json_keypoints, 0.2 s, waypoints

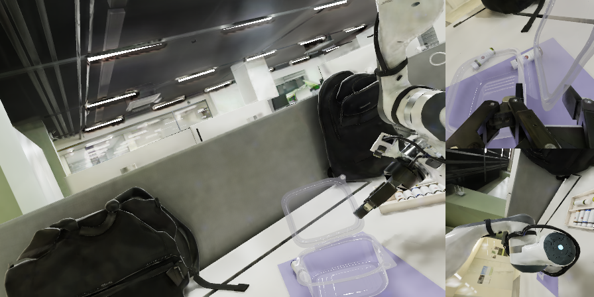R 542 43 97, 51 77 -39, 67 -64 -38, 45. Camera 51 592 415, 88 -47 -6, -46 -81 -37
{"arm": {"points": [480.7, -49.1, 143.8, 519.9, 64.0, 110.0, 563.8, 22.4, 85.0]}}

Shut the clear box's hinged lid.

{"arm": {"points": [459.4, -36.7, 164.4, 490.0, 76.8, 123.7, 542.6, 39.9, 112.7]}}
